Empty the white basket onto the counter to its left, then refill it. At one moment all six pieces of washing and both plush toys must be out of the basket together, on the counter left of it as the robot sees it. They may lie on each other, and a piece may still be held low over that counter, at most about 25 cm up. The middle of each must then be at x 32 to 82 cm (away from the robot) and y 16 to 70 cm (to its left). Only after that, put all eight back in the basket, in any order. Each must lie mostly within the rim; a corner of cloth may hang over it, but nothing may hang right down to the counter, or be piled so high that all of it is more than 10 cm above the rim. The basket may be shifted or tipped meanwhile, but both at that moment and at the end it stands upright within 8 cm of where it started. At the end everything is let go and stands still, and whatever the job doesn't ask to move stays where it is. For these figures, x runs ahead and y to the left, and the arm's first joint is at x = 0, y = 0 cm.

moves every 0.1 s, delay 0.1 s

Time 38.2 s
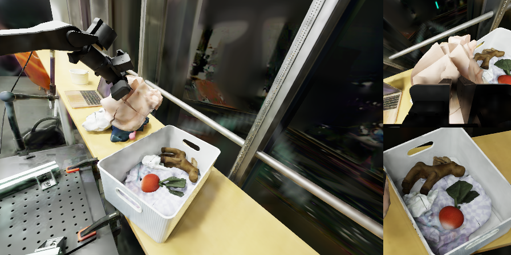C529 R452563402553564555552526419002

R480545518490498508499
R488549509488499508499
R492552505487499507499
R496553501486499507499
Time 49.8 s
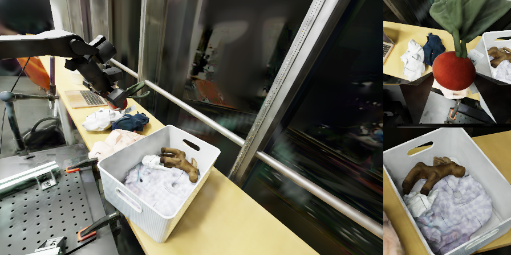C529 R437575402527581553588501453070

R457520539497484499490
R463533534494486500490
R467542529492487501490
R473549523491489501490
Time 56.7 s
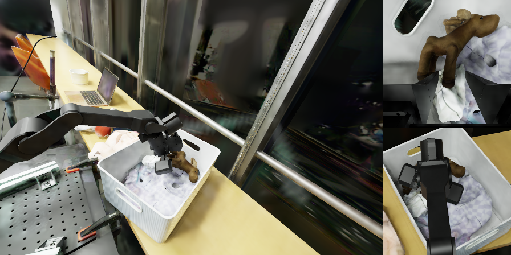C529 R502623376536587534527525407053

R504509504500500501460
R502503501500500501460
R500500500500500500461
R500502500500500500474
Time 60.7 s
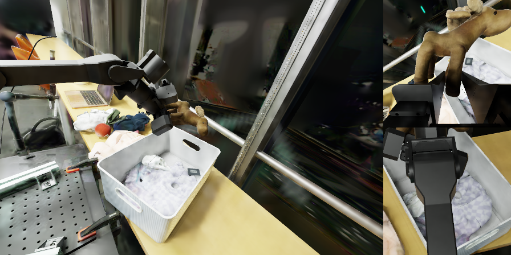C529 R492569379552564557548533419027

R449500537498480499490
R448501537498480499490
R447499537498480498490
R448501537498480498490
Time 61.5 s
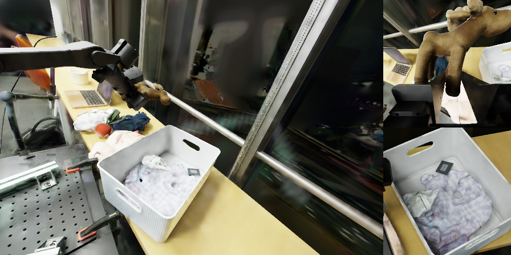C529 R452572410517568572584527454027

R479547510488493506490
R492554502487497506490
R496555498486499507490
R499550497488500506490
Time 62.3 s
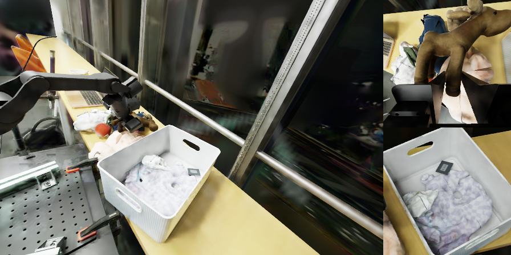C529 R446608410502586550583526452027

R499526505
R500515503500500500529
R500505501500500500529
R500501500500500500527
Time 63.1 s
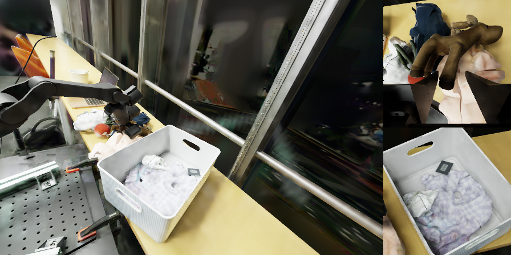C529 R446615411502587550584526452055

hold
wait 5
R500491496
R501482491
R500470486
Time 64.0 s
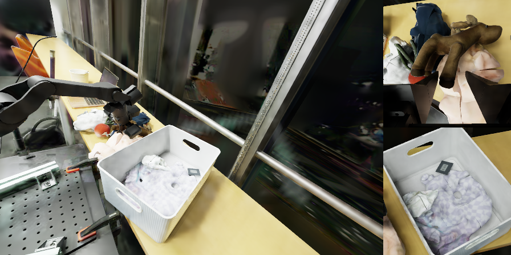C529 R446612409502587550583526452055

R500464483
R500463483
R501462482501501501500
R510464480502509503525
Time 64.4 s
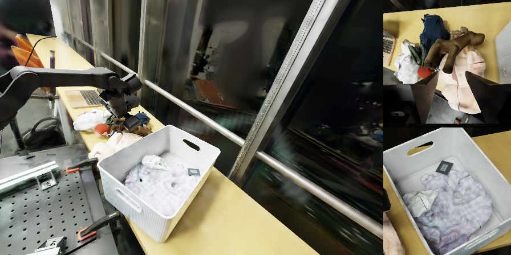C529 R446597403502586550583527451055

R518467478502517505525
R525475477503523507513
R529482477503526508500
R532491476504526509500
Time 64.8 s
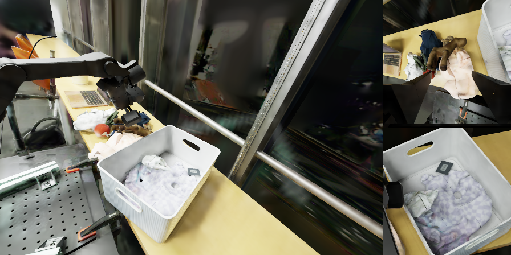C529 R455587394509585552564535431080

R534496474504526509500
R534500474504526509500
R535501474504526509500
R534501475503526509500
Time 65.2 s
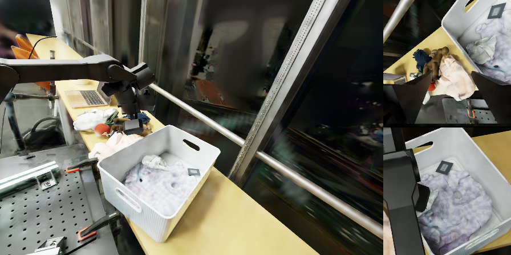C529 R467586383519584551530544416080

R533501475503526509500
R530506477502525509500
R527514479501525511500
R521523484499524513500
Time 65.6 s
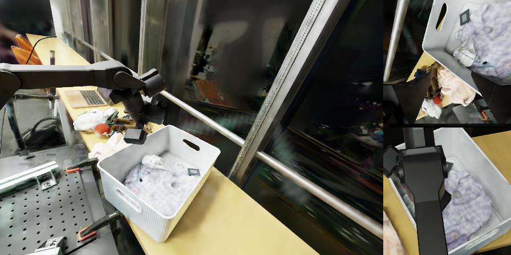C529 R478589373525586545493548412080

R516530487497523514500
R509532492496518513500
R504529496496513511500
R500516499498506505500
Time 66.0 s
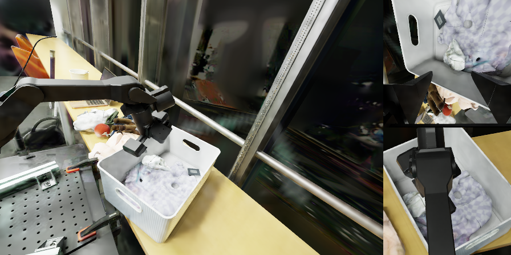C529 R481600369520592534463539416080

R500505500
hold
hold
hold
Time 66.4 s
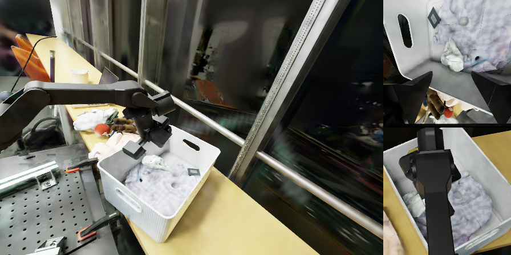C529 R481602369520592533461539416080

hold
R500508503499500502500
R501518505498500503500
R501529509497500503500
R501537511496500504500
R502533510497501503500
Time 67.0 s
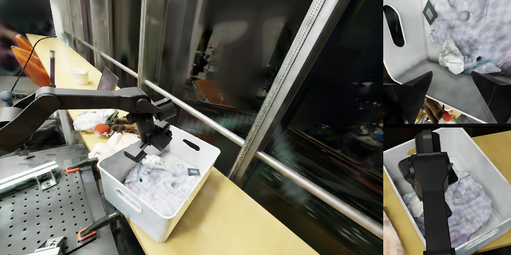C529 R481612372516594530460534415080

R501527508498501502500
R503524507
R503523507500500502500
R503523507
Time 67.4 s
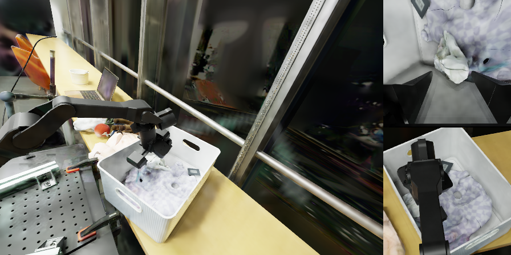C529 R481622375514595528459531414080

R504522507
R503521507499500500500
R502520506
R501511504499500501460
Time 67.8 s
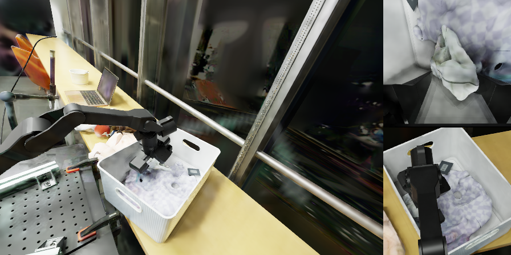C529 R482630377513595527459530414080

R501504502500500501460
R500500500500500500460
R500500499500500500460
R499502500500500500460
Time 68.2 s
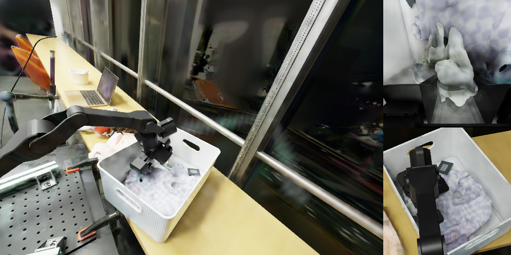C529 R482630378513595527459530414042

R500502500500500500460
R500501500500500500460
hold
hold
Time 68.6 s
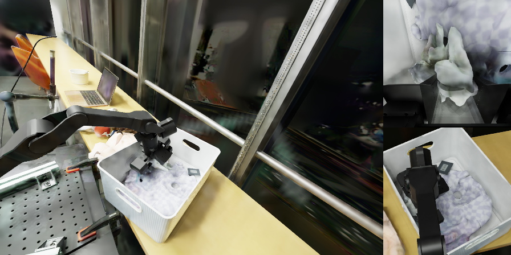C529 R483630378513595527459530414042

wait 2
R500493500
R500486500501500499490
R501481500502500497490
R501479499503500497490
R502478499503500496490
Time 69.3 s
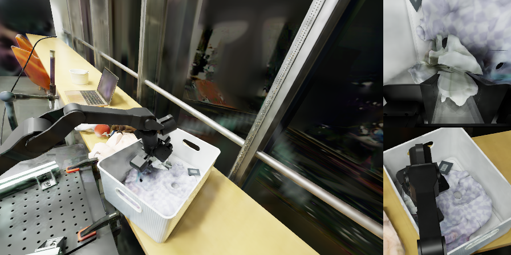C529 R483625378515594529459533415042

R503478499503500496490
R506471498505500494490
R509462496507500492490
R512451494508500489490
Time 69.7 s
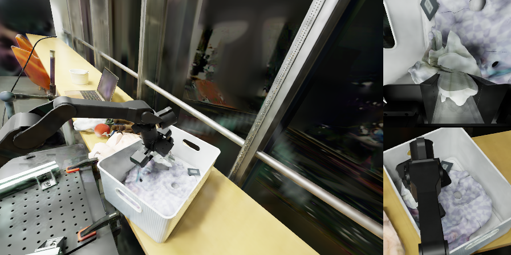C529 R486615377522591535462541417042

R514445493509500487490
R514441493510500486490
R514442493511500486490
R513444493510500487490
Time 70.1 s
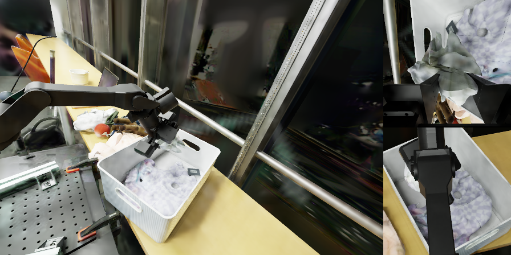C529 R492593375538580546470558424042

R513447493509500487490
R509459495507500490490
R506470496505500493490
R503485499503499497490
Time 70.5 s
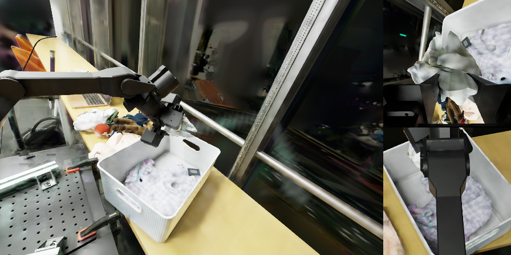C529 R498577373549569553478568430042

R501493500
R499497500
hold
R499498501
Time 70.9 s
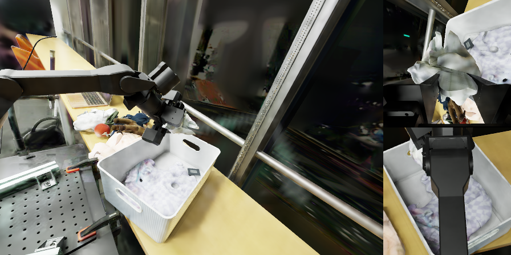C529 R498576373549569554479569431042

R499498500
R500497500
hold
hold
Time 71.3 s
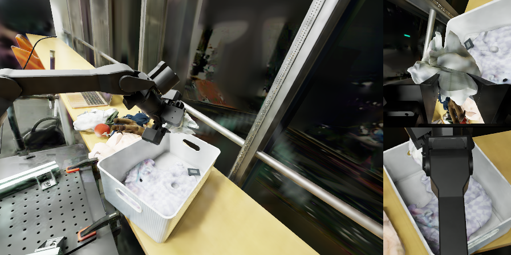C529 R498575373549568555480570431042

hold
hold
R490501504498498500490
R480500508496495498490
R463500515493490497490
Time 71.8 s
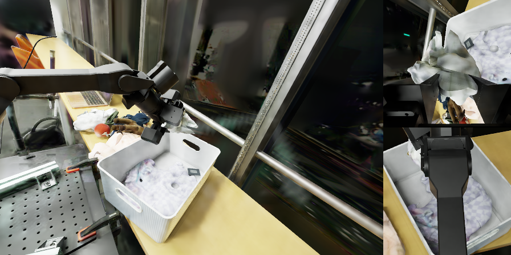C529 R494576375547569555482568429042

R453499520491486496490
R446501523490484497490
R444501523489484496490
R443500523489484496490
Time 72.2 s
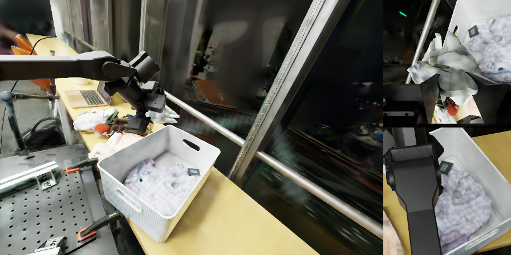C529 R474575383539574555502559419042

R442500523489483496490
R443503522489483496490
R444504522489483496490
R450516520487485498490
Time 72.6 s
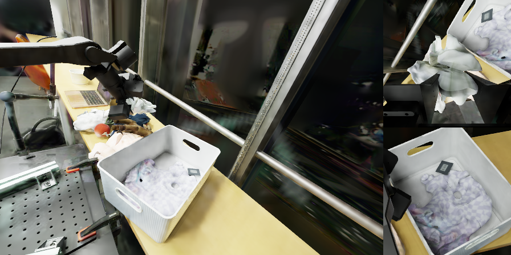C529 R452575392531580551525545414042

R456526517486487500490
R472541509486492502490
R482548505488496503490
R493552500489499505490
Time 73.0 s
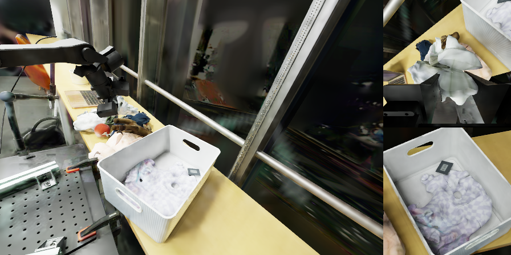C529 R439589396522589539536530412042

R497553498489499505490
R499548498490500505490
R499544499492500504490
R500537501495500502490
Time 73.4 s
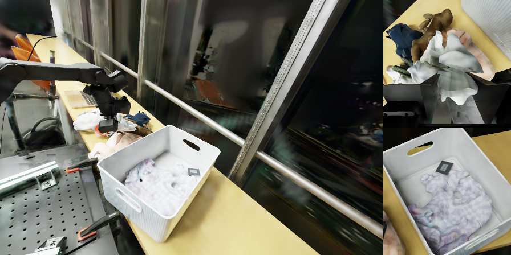C529 R438608395516595527535520409042

R501533501497500501490
R501529502
R502525502
R501515501500500500527
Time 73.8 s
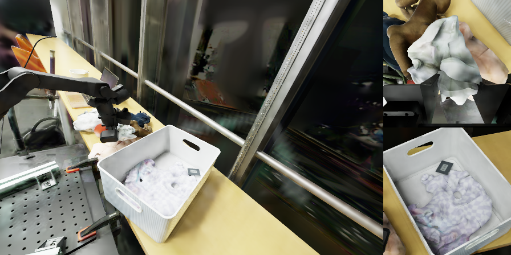C529 R438620395515596525535518408042

R500506500500500500527
R500501500499500501526
R499501500499500500506
hold
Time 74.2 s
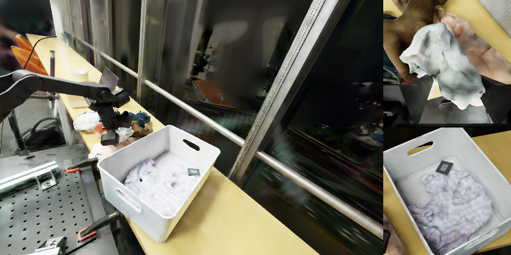C529 R438621395515596524535518408069

hold
hold
hold
hold
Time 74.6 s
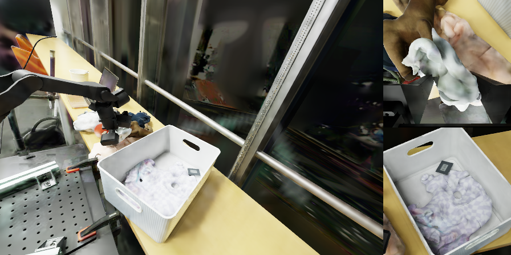C529 R438621395515596524535518408068

hold
hold
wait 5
R500491498
R497481496
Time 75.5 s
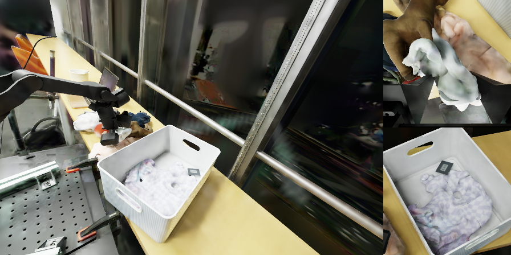C529 R438621395515596524535517408068

R497468493
R495462491
R497459490
R498459490
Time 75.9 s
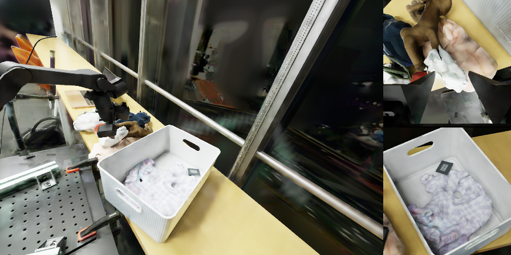C529 R436606392515596524535518408068

R509461485500499498516
R521463480500498497516
R537471474500497494507
R547478470499497493500
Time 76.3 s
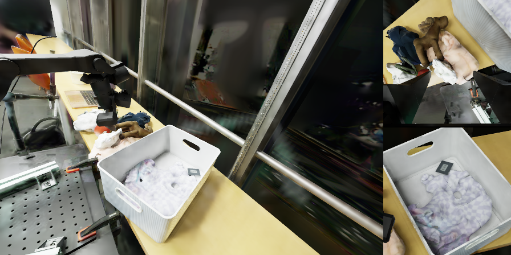C529 R444591385518595525538517409085

R553489468498496492500
R555496467498496491500
R555501467498496491500
R555501467498496491500
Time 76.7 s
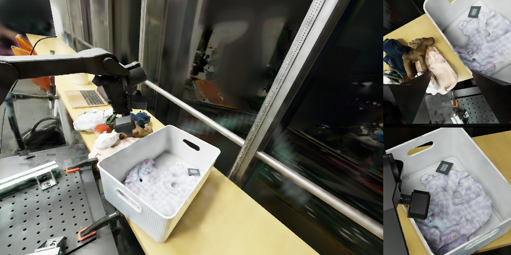C529 R466589372528593525544510411085

R554505467498496492500
R555510467497496493500
R551519468496496495500
R546524471495496496500
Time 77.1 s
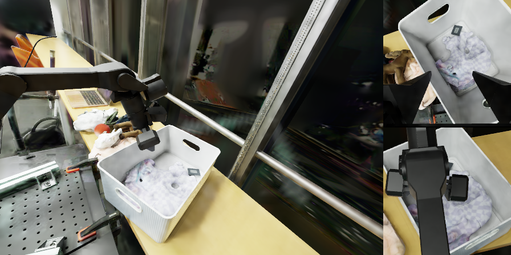C529 R488592358535591523549503413085

R534524479496497498500
R525520486497498500500
R512510494
R504503498
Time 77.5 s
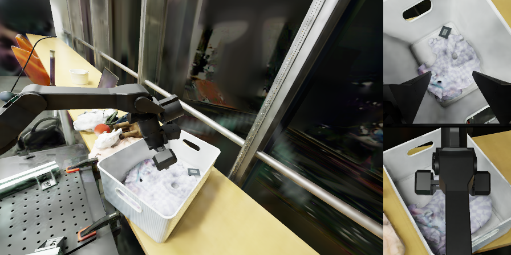C529 R499600351536591520552499414085

hold
hold
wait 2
R502511500499500501500
R504521499498500503500
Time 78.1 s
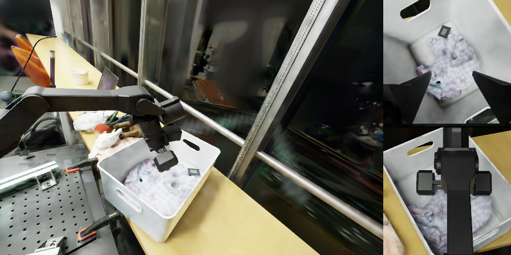C529 R499601352535591520552499415085

R506535498497500505500
R507544498496500506500
R506541498496500506500
R503534499497500505500
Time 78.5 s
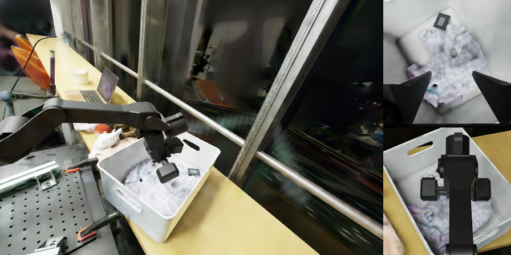C529 R501617351528595516552499415085

R503528500498500503500
R502526500498500502500
R501527501499500503500
R501526500499500503500
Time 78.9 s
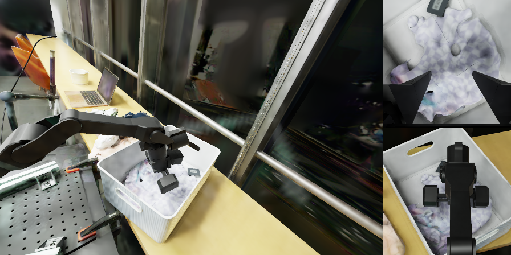C529 R501627351524596514552499415085

R500525501
R501522501498500502500
R501513500499500502460
R500505500500500501460
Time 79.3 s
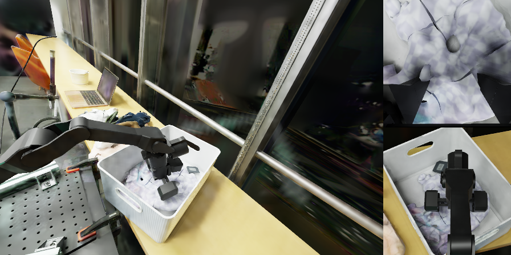C529 R502635350522597511552498415070

R498503500500500500460
R498502501500500500460
R498503500500500501460
R499502500500500501460
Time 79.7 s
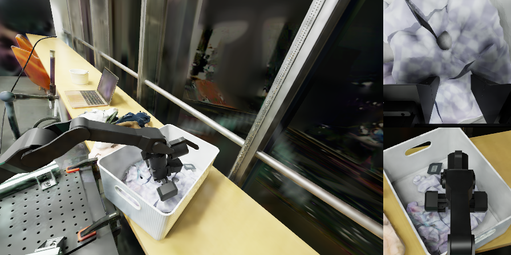C529 R502634350523597512552499415047

R499502500499500501460
hold
hold
hold
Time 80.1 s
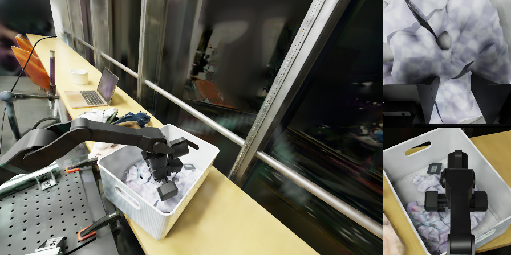C529 R502634350522597512552498415047

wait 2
R499494500500500500490
R500486500501499499490
R501481500
R502477500502500497490
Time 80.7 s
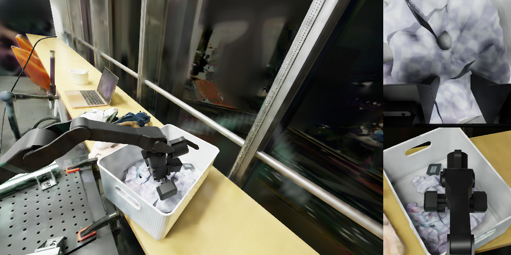C529 R501632351521597512553499415046

R502476500502501496490
R502476500502501496490
R503468499503500493490
R502461500505500491490
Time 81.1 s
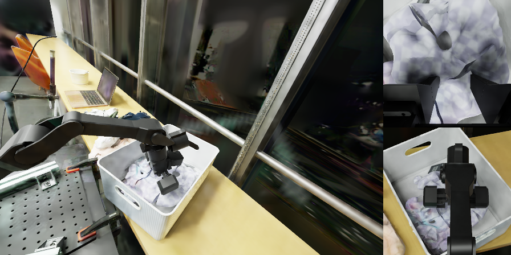C529 R501624351526595515553499415046

R503448501507500488490
R503440500508500486490
R503436500508500485490
R503435499508501484490
